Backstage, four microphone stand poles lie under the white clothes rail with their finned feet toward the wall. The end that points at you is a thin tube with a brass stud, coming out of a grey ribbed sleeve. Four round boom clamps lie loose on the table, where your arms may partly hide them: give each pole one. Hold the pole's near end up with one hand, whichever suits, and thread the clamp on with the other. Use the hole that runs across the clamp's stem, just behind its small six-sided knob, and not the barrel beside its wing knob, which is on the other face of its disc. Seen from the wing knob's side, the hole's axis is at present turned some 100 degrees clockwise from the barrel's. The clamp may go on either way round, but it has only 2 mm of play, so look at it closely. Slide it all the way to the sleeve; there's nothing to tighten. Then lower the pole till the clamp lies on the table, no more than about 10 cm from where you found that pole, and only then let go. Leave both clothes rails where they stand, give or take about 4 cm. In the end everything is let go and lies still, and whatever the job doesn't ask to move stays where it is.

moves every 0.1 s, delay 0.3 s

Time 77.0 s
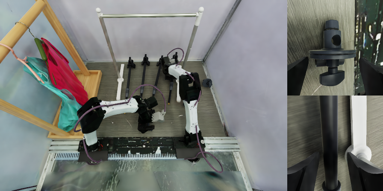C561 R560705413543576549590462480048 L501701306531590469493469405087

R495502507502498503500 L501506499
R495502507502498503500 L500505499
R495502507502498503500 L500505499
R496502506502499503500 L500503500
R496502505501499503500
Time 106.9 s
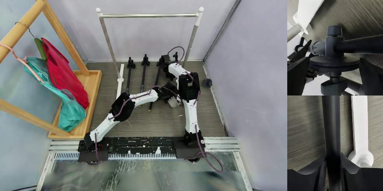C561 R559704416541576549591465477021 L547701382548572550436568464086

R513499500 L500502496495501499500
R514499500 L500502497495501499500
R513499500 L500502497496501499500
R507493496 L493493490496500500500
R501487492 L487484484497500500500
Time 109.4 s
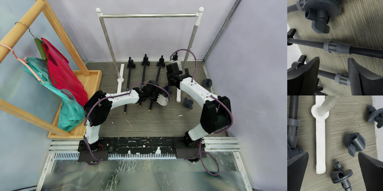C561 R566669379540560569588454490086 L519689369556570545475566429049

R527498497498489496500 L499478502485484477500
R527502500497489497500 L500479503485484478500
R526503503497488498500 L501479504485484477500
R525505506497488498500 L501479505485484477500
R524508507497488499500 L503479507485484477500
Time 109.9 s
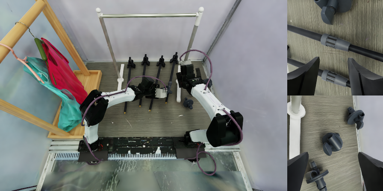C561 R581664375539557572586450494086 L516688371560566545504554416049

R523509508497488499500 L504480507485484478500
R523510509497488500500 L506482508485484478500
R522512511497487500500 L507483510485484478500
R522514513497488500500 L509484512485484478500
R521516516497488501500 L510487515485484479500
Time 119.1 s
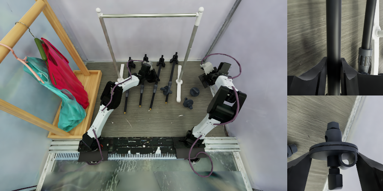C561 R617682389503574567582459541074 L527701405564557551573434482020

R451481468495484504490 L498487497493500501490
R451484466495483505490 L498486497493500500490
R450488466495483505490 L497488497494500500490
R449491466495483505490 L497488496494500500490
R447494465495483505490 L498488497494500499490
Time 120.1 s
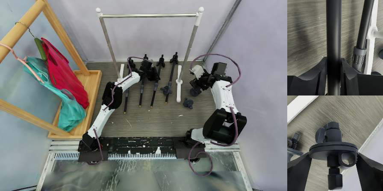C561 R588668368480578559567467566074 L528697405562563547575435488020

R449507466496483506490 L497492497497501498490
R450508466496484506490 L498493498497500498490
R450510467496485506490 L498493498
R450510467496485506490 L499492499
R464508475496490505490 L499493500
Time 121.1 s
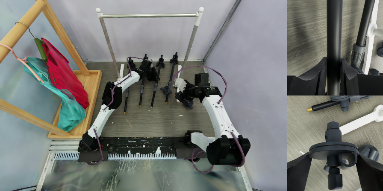C561 R558672349459579545544474586074 L527697404563565544575434491020

R469508482498494504490 L500493501
R460512478497491504490 L500493501
R457512476497491504490 L500493502
R458510479498492504490 L500494501
R459509481498493504490 L500494501
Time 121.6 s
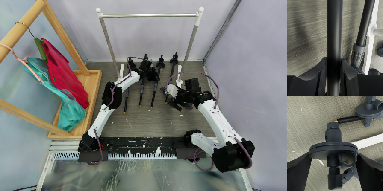C561 R544676340450579535532479592074 L527697404563565544575434491020

R472506489499496503490 L500494501
R472505490499497503490 L500494501
R468506489499496503490 L500495502
R462509485499494503490 L500495502
R470509488498495502490 L501496503
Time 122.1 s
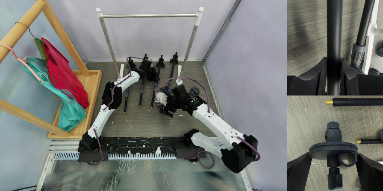C561 R530679331444578527521482596074 L527697404562565543575434491020

R475507492499498502490 L501496503
R478504495499499502490 L501496503
R477504494499498502490 L501496502
R480504494499498502490 L501496502
R483503496500498502490 L501496502
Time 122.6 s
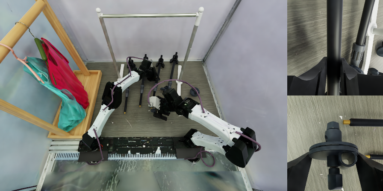C561 R520681326441578521514484598074 L527697403562565543575434492020

R486502497 L501496502
R487502497500498501490 L501496502
R488503497 L501496502
R488503496499498501490 L501497502
R487501497 L501497502
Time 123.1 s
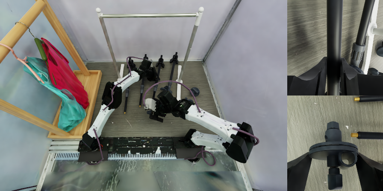C561 R514682324439577519511485598074 L527697403562565543575434492020

R490499499 L501497502
R492499500 L501497502
R494499501 L501497502
R495499501 L501497502
R495499501 L501497502
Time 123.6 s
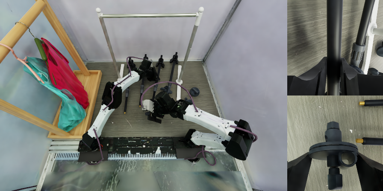C561 R512683323439577516510487599074 L527697403562565543575434492020

R495499500 L501497502
R496499500 L501497502
R497499500 L501497502
R498499501 L501497502
L501497502
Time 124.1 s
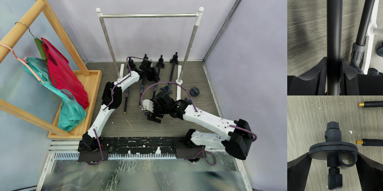C561 R511683323438577516509487599074 L527696403562565543575434492020

L501498502
L501497502
L501497502
L501497502
L501498502
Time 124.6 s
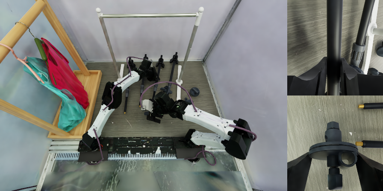C561 R511683323438577517510486599074 L527696403562565543575434492020

L501498501
L501498501
L501498501
L501498501
L501498501
L501498501
L501498501
L501498501
R502502500501499500490 L501498501
R504505500503498500490 L501498501
R507509503504497500490
R511514505506496499490
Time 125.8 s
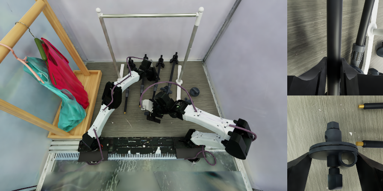C561 R511683323438577517510486599074 L527696404562565544575434491020

R511512505505497499490
R509508508505497500490
R507504511504498501490
R506503512504498501490
R505504507502497501490
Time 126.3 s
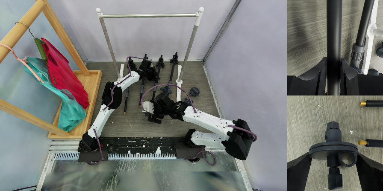C561 R513687323439577518507483598074 L527696404562565544575434491020

R504505505501497500490
R503506504499497500490
R503506505499497500490
R503505507499497500490
R501502505499497501490
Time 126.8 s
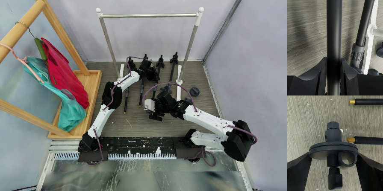C561 R514686328438576521508479597074 L527696404562565544575434491020

R500500503500497502490
R498499501500497502490
R498497501500497502490
R498498500500497502490
R498498500500497502490
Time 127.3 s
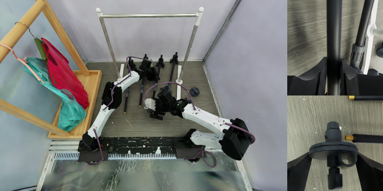C561 R515688330439577520508480598074 L527696404562564545575434491020

R498498500 L500502499
L500503498
L500503498
L500503498
L500503498
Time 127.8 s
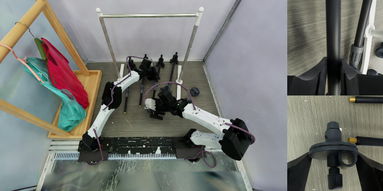C561 R515688330438576519506480598074 L527695404562564545574434491020

L500503498
L500503498
L500503498
L500503499
L500503499
L500503499
L500503498
L500502499
L500502499
L500502499
L500502499
L500502499
L500502499
L500502499
L500502499
R500499501 L500502499
R500498501 L500502499
R499496503 L500502499
R499496504 L500502499
R501498505 L500502499
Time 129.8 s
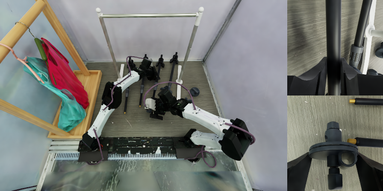C561 R515687330437575519505480598074 L527695404562564545574434491020

R503501505 L500502499
R504503502 L500502499
R503503499
R501502497 L500502499
R500502496 L500502499
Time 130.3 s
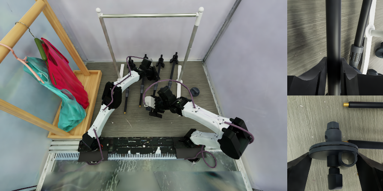C561 R514685333437575521507479598074 L527695404562564545574434491020

R500503495 L500502499
R501503495 L500502499
R501502496 L500502499
R502502498 L500502499
R502502501
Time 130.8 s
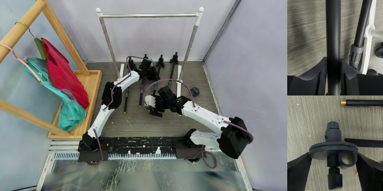C561 R514685334437575521507479598074 L527695404562564545574434491020

R502502503
R502501506
R502501507499500500490
R502500506
R502501506498500500490
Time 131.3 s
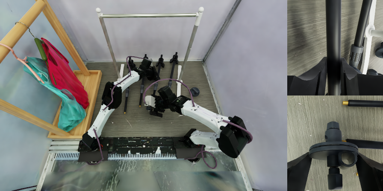C561 R514686334437576519505480598074 L527695404562564545574434491020

R502501506
R501501504
R501500502
hold
hold
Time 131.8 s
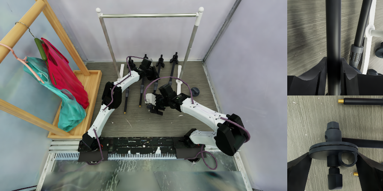C561 R515686337437576518506482598074 L527695404562564545574434491020

hold
hold
hold
hold
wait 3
R501500506
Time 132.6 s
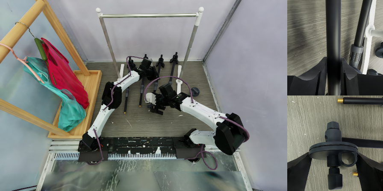C561 R516686337437576517505482598074 L527695404562564545574434491020

R502500512
R504501521
R505501529
R505501534
R505501534
R505501533
R504501532501497501490 L499502499
R504501531501497501490 L499502499
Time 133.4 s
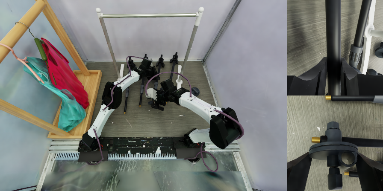C561 R518687347438576518507483598074 L527695404563564545574434491020

R504501531501497501490 L499502499
R504501531501497501490 L499502499
R504501531 L499502499
R503501527 L499502499
R502501522 L499502499
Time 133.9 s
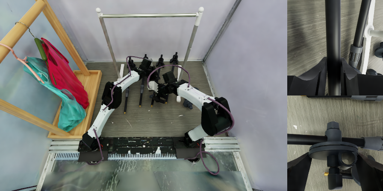C561 R520687360438576518507483598074 L527695405563563545574433491020

R500506513502497501490 L499505499501500501490
R500510507503498500490 L499507499503500500490
R500519506507499499490 L499512499505500500490
R500526507510499499490 L499515500507500499490
R501529508513500498490 L499516501508500500490
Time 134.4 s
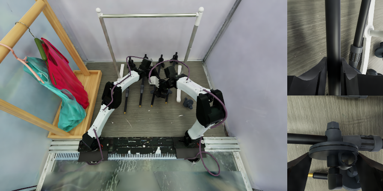C561 R522689368438576516506484599074 L527696405564562546573433489020

R501526510514500497490 L499514503508499499490
R500521512514501497490 L499510503507498500490
R500513513512501497490 L499506504505498500490
R500511513512501497490 L498505505505497500490
R501511513511501497490 L498505506505497500490
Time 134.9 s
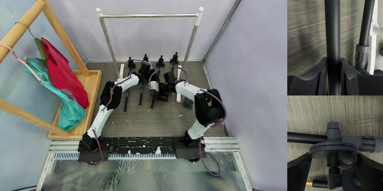C561 R522698366438576519504478598074 L527701403566558548572432483020

R501512513512501497490 L498505505505497500490
R501511513511501498490 L498504505505497500490
R501511513511502497490 L498504505504496501490
R502511513511502497490 L497504505504496501490
R502510512510502497490 L497504504503496501490
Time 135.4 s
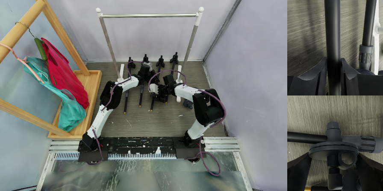C561 R522702367438575523504474596074 L527703404567555550571432479020

R502510510509502497490 L497504503502496501490
R503509509507502497490 L497504502501497502490
R504509508506502496490 L498504501500497502490
R504509507506502496490 L498504501500497502490
R504509507506502496490 L498504501500497502490
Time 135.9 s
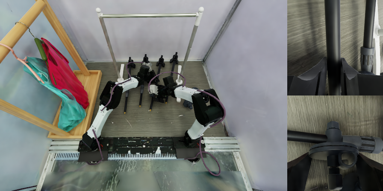C561 R521702368437573526504469595074 L527703405567552553570432477020

R504509507505502496490 L498504501500497502490
R506508506504502496490 L498504499499498502490
R507509504502502496490 L499504498
R507509504502502496490 L500504497
R507509504502503496490 L500504497
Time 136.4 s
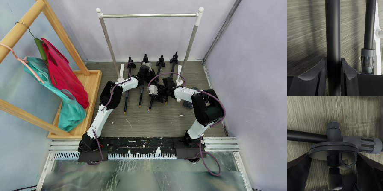C561 R520702369436572528503466594074 L526703406566551555570433477020

R507508504502503496490 L500504497
R507509504502503496490 L500504497
R507509503501503496490 L500504497
R507509503501503496490 L500504497
R507509503501503496490 L500504497
R507508503501503496490 L500503497
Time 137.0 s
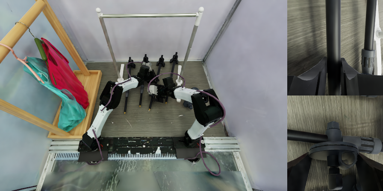C561 R520702369436572528503466594074 L526703406566551555571433478020

R507509503501503496490 L500503497
R507509503501503496490 L500503497
R507508503501503496490 L499503497
R507509503501503496490 L499503497
R507508503501503496490 L499503498
R507508503501503496490 L499503498
R507508503501503496490 L499503498
R507508503501503496490 L499503498
R504505502501502497514 L499502499
R502501501500501499513 L500500499500500500490
R502501501500501499513 L500500499500500500528
R501502497 L500500500500500500528
R500502497 L500500500500500500527
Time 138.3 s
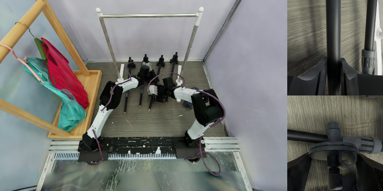C561 R520702370438572530504464593084 L526703406565552555571434478020

R500502497 L499496506503500498500
R500502497 L497496509503499498500
R501502497 L497496511504499497500
R500502497 L497496510504499497500
R509494493 L492493504503499497500
